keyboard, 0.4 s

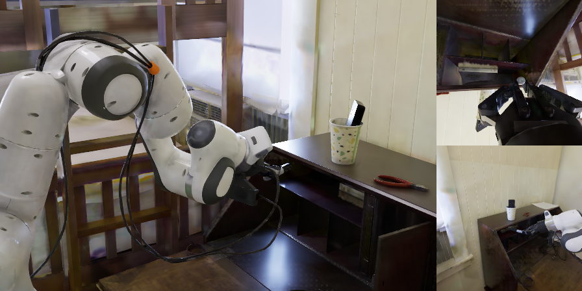R 138 509 1342, 51 52 68, -79 -3 61, 17. Camera 613, 0 30 95, 100 0 0

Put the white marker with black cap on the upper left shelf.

> d53 f35 w56 i2 l1 x17
